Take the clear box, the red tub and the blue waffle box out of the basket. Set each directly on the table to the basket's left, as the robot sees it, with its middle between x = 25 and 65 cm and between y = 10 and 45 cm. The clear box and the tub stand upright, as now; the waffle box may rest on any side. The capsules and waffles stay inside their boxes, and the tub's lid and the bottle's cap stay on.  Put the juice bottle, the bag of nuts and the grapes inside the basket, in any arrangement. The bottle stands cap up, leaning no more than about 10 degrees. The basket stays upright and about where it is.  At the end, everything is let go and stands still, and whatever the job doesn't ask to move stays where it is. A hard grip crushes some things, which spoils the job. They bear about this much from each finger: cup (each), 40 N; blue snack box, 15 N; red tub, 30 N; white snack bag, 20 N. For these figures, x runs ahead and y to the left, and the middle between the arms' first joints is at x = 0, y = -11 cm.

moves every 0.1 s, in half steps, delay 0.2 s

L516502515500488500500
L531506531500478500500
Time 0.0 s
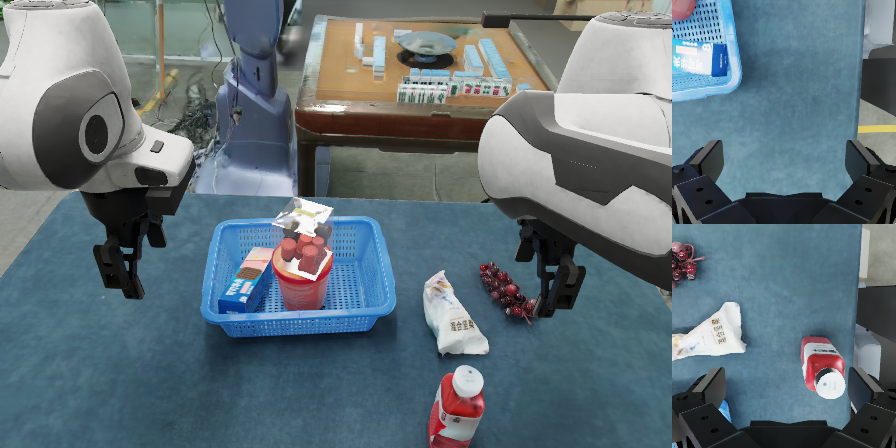C540 R565616355502600502496502400085e558533235 L440617363501600501495501400085e433532244

L547508549500472500500
L550510552499468501500
L547508552499466501500
L547508549499466499500
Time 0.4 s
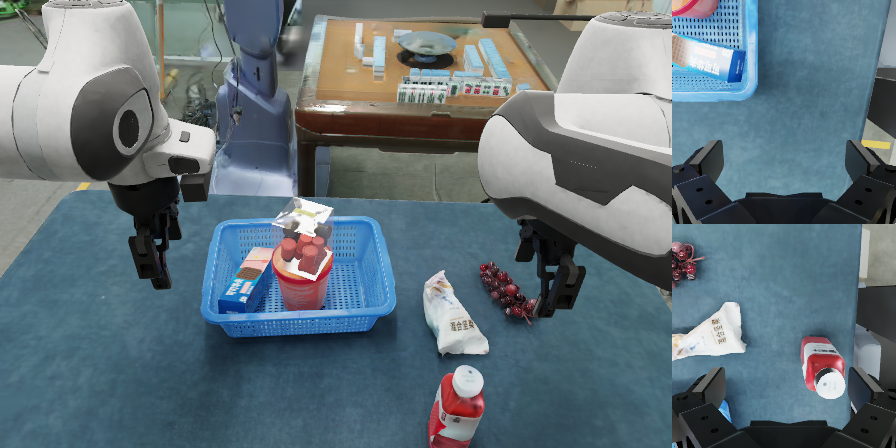C540 R565616355502600502496502400085e558533235 L447618369501600501512501401085e435529251

L549508550499466499500
L547508549500468500500
L552506550499468501500
L549508550500466500500
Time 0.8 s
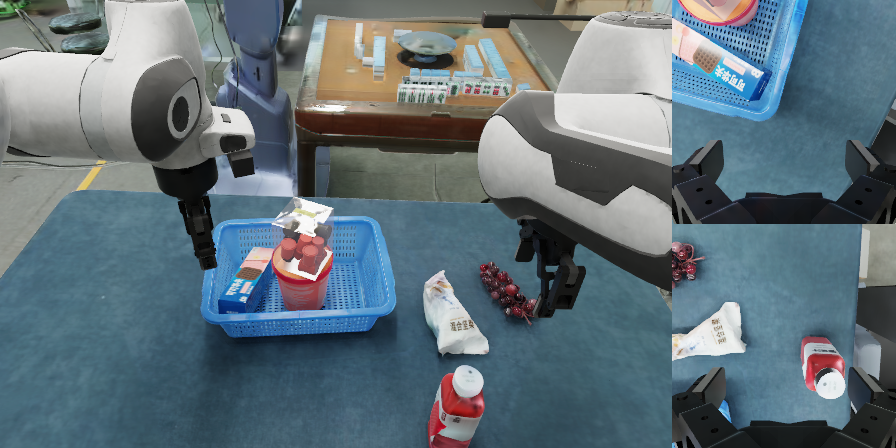C540 R565616355502600502496502400085e558533235 L456620379501600501536500407085e438526263

L547508552500466500500
L547508552500466500500
L549508550499468501500
L546508553499468501500
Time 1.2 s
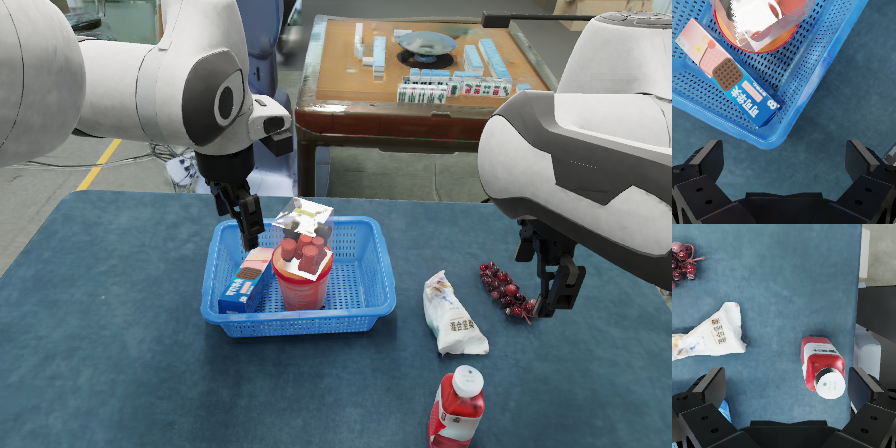C540 R565616355502600502496502400085e558533235 L467621389501600501558500418085e441525275

L547510552499466501500
L546508550500466500500
L543508547500470500500
L537506540499476501500
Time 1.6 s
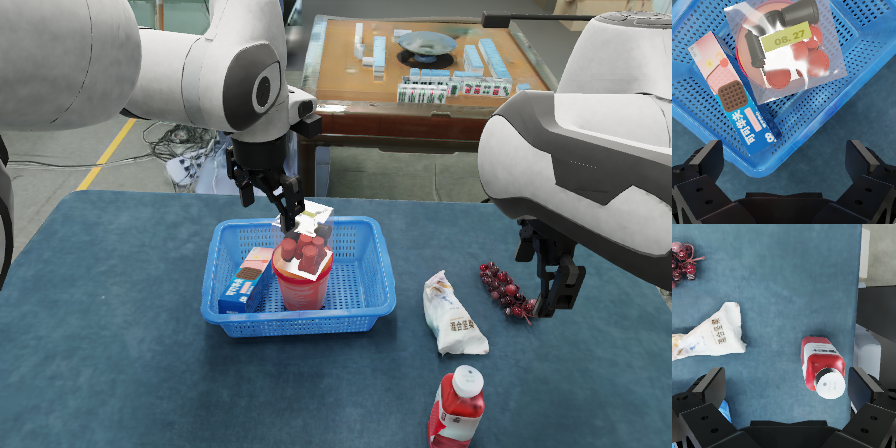C540 R565616355502600502496502400085e558533235 L476623398500600500576500435085e442526288

L528506531499480501500
L516502518499488501500
L512500513501490501500
L512502513500490500500
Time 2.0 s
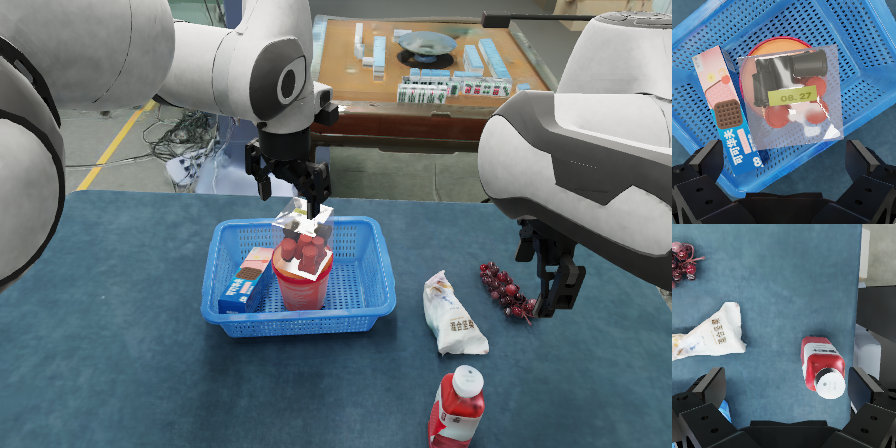C540 R565616355502600502496502400085e558533235 L483624406500600500586500448085e443528298

L518504516500490500500
L515506516499492501500
L511502512499492501500
L512500510499492501500
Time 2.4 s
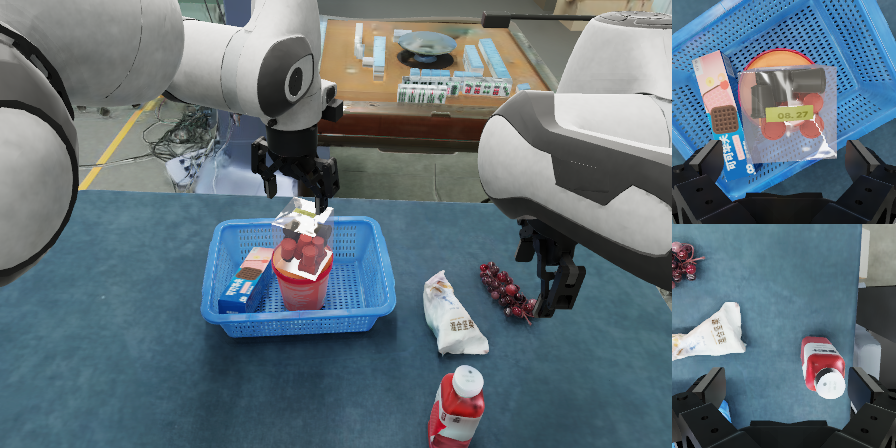C540 R565616355502600502496502400085e558533235 L486625408500600500589500454085e443528301

L511502512500494500500
L509504510500494500500
L505502506
L501500504
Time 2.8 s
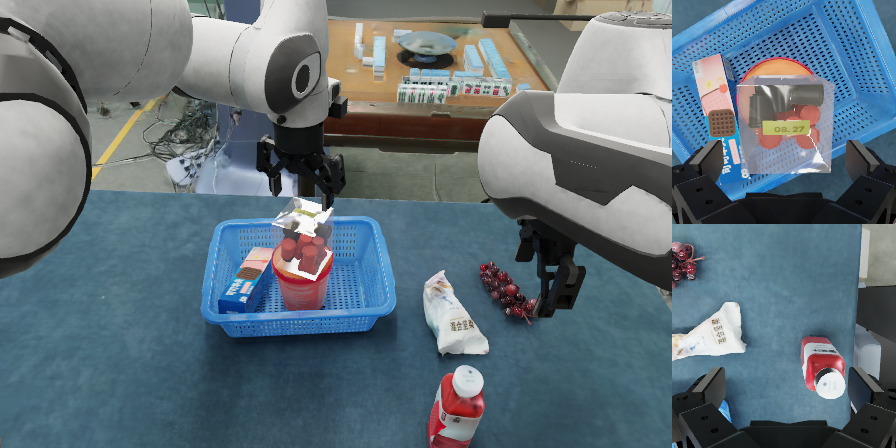C540 R565616355502600502496502400085e558533235 L488625410500600500591500459085e443529303

hold
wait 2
L500524500
L500546500
L500558500
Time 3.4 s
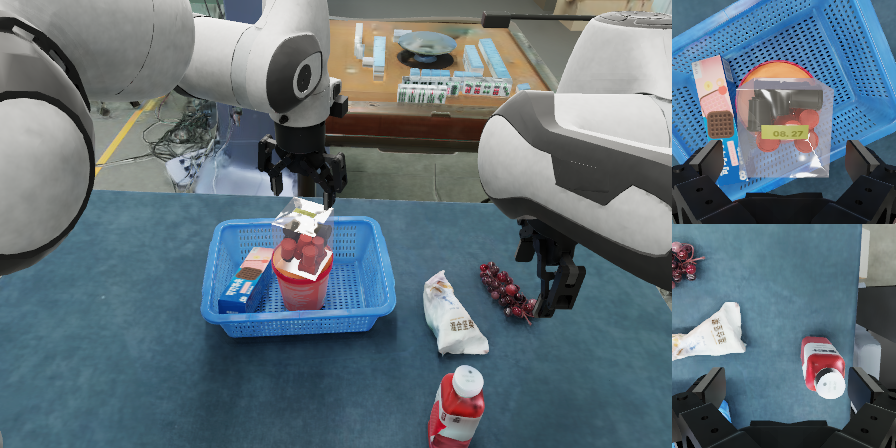C540 R565616355502600502496502400085e558533235 L488625411500600500592500460085e443530304

L501552501
L499542501
L500542500
L500530500
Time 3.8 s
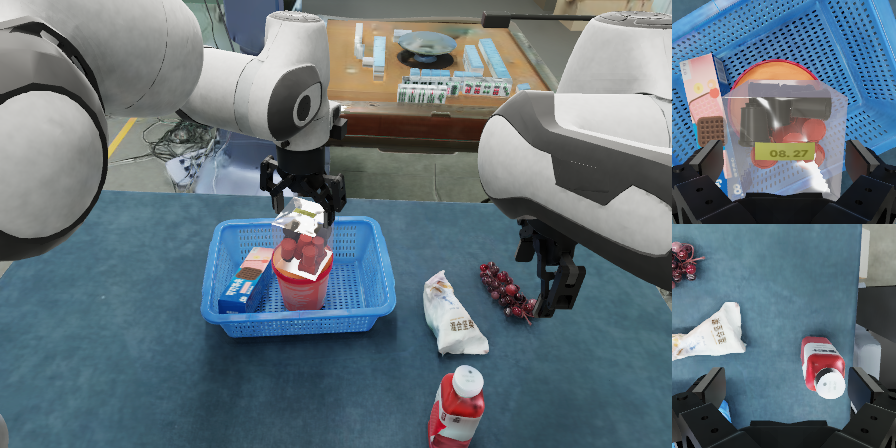C540 R565616355502600502496502400085e558533235 L488635411500600499592500460085e444531308

L500510503
L500494503
L497496500501500501460
L497500497500500503460
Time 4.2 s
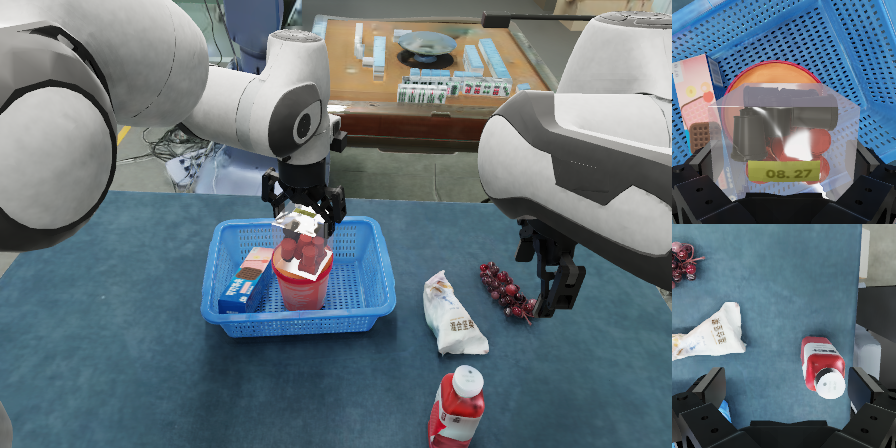C540 R565616355502600502496502400085e558533235 L489640411500600500592499460085e444532310

L500500497500500500460
L499500499500500500460
L499488499500500500460
L499478499500500500460
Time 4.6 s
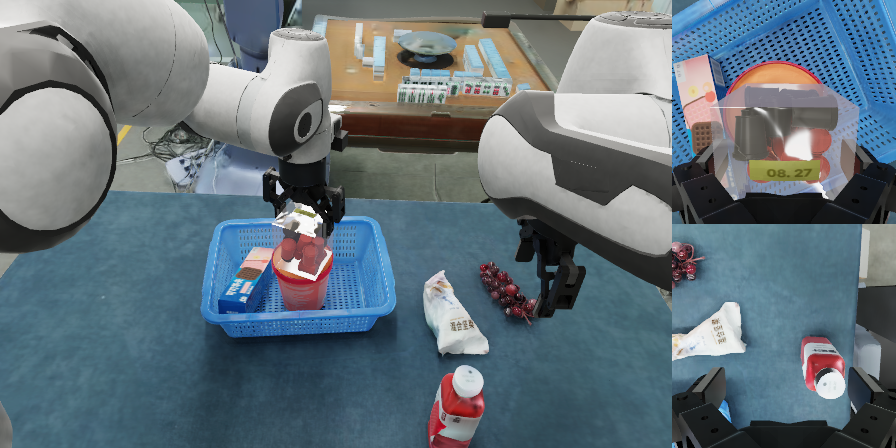C540 R565616355502600502496502400085e558533235 L489640411500600500592500460078e444532309

L500458500
L503448500
L503466500
L503490500
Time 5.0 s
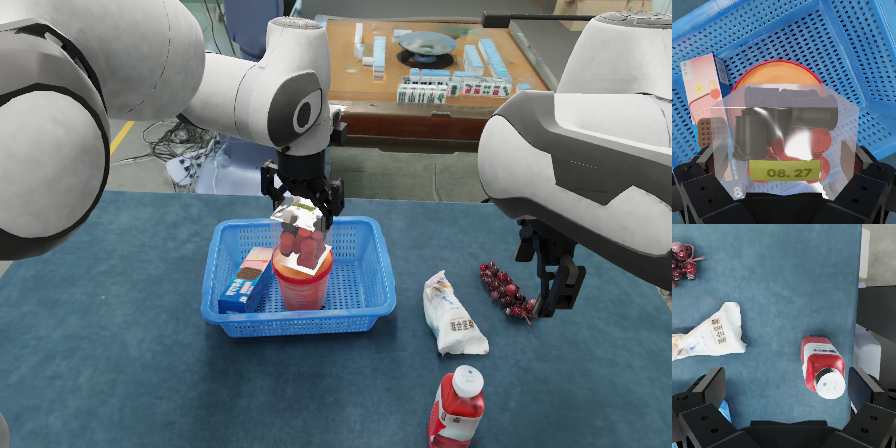C540 R565616355502600502496502400085e558533235 L488635411500600500592501460078e444531308

L503506500
L503502503
L503496503
hold
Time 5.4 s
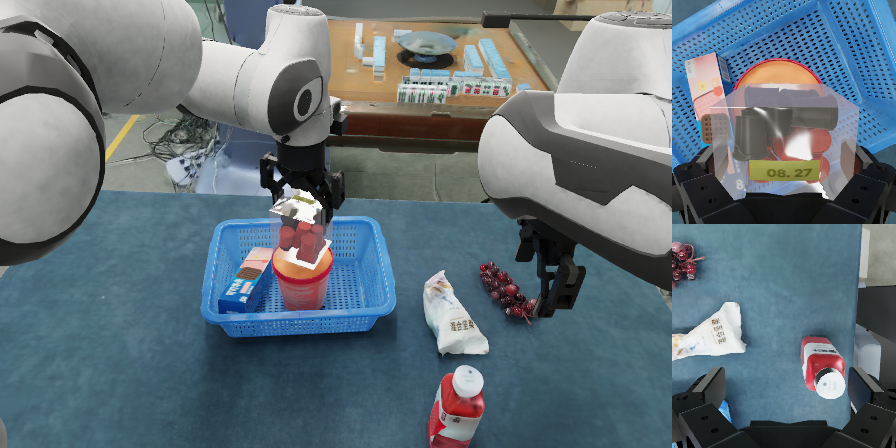C540 R565616355502600502496502400085e558533235 L488632410499600500592500460078e444530306

hold
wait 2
L477502502500504500490
L455502504500510500490
L430504507500512500490
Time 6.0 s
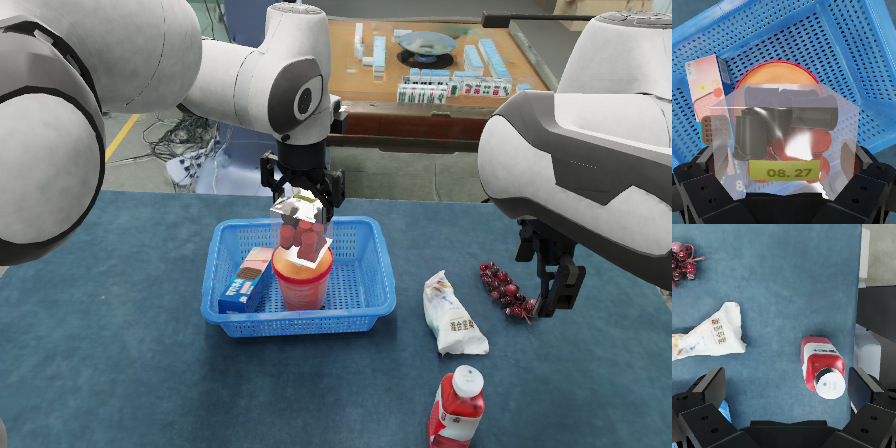C540 R565616355502600502496502400085e558533235 L488632411500600500591500459078e443530306

L429504508500512500490
L433504507500512500490
L435504509501512499490
L430502510501512499490
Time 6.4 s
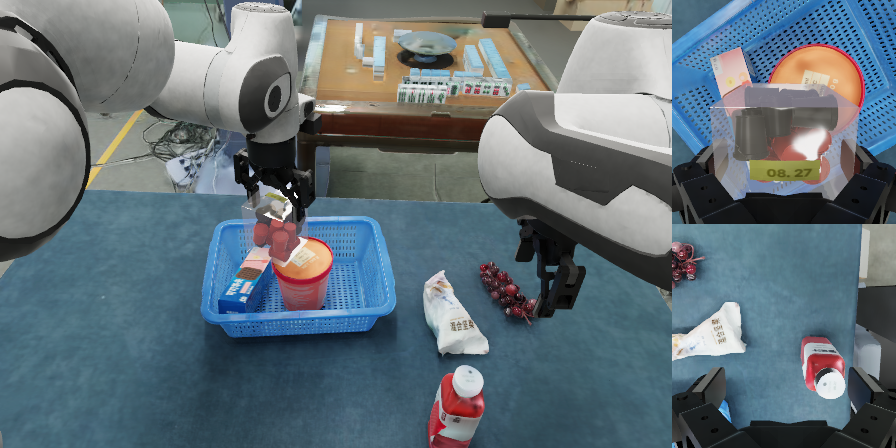C540 R565616355502600502496502400085e558533235 L475633412499600499588500452078e441530305

L429504508500512500490
L432506508500512500490
L433504507500512500490
L430504507501512499490
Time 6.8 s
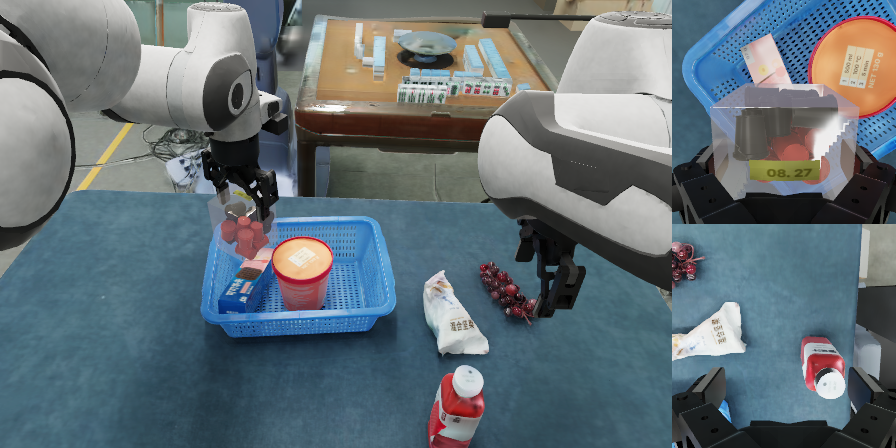C540 R565616355502600502496502400085e558533235 L461633414499600499583500444078e439529304

L430504507501512499490
L430504507501512499490
L433504507500512500490
L433504510500512500490
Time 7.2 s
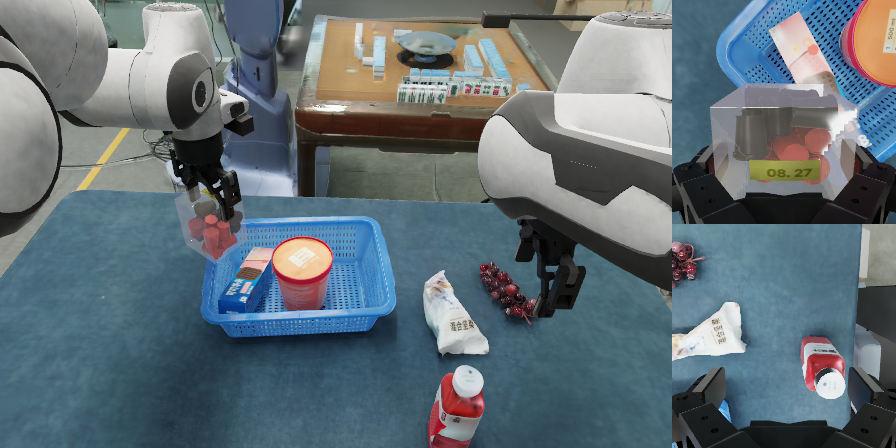C540 R565616355502600502496502400085e558533235 L446634416500600500578500437078e436529304

L432506511500512500490
L432514511500512500490
L434520511500514500490
L444536510501512501490
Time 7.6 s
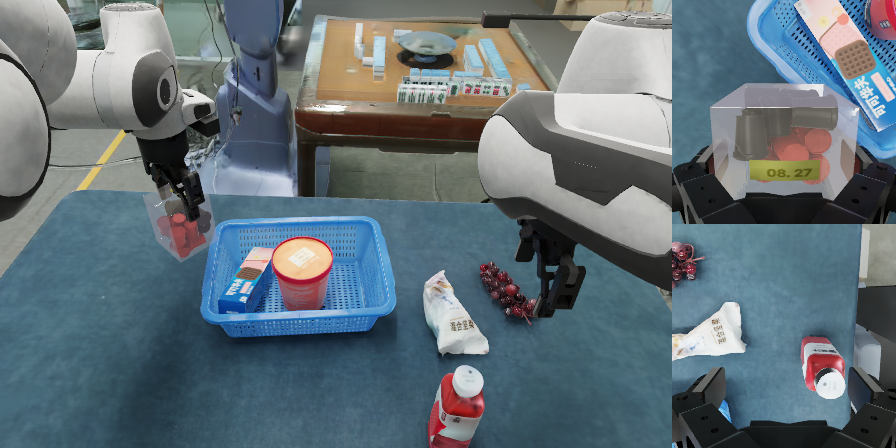C540 R565616355502600502496502400085e558533235 L432635417500600500572500430078e434530306

L450548511501510501490
L466562507
L476566503
L489570502
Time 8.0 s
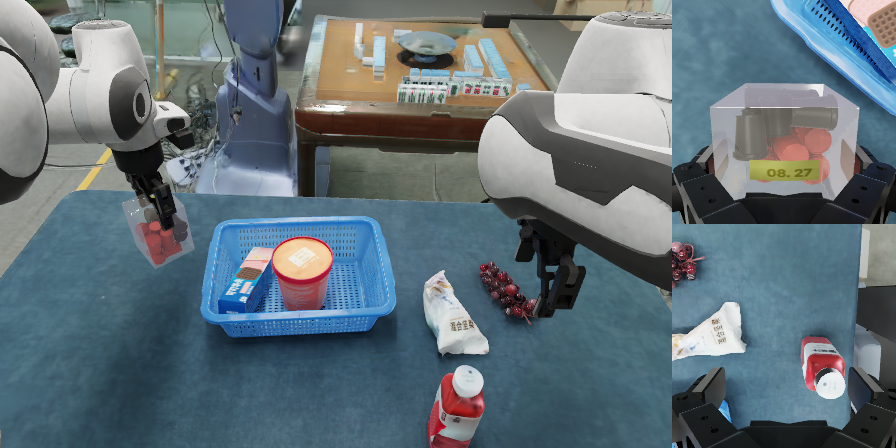C540 R565616355502600502496502400085e558533235 L421642419500600500566500425078e431532310

L496570501
L497566503
L499556501
L499542501
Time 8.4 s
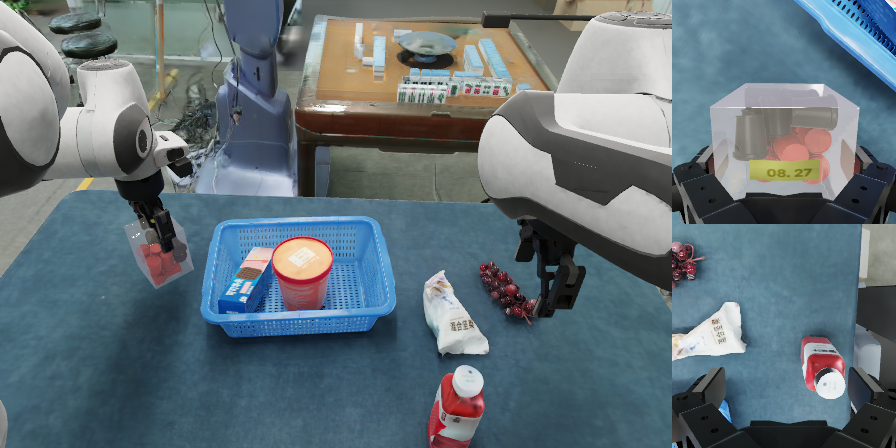C540 R565616355502600502496502400085e558533235 L419657419500600500566500424078e429535316

L499534501
L499530501
L499526501
L499520501
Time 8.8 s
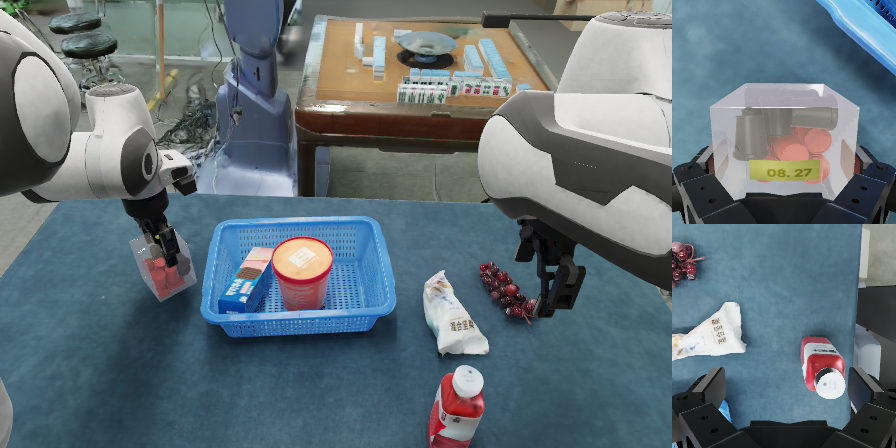C540 R565616355502600502496502400085e558533235 L419665419500600500566500424078e428537321

L499516501
L499516501
L499516501
L499516501
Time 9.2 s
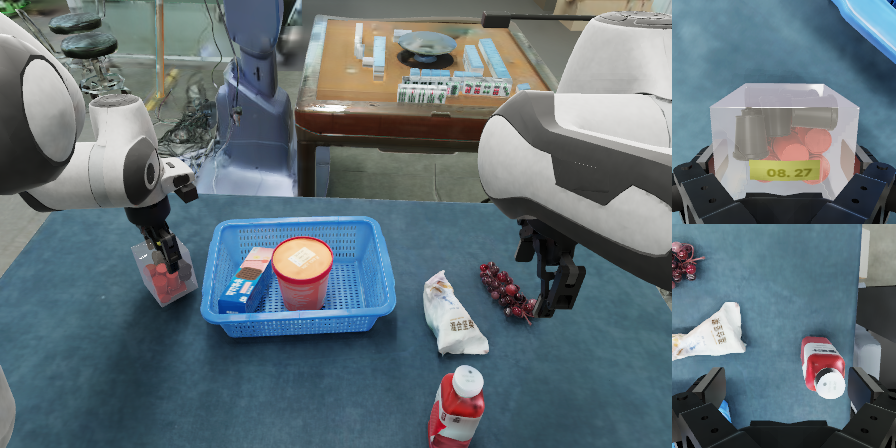C540 R565616355502600502496502400085e558533235 L419669419500600500566500424078e427539323

L499512501
L500506500
hold
L497500500500500500514
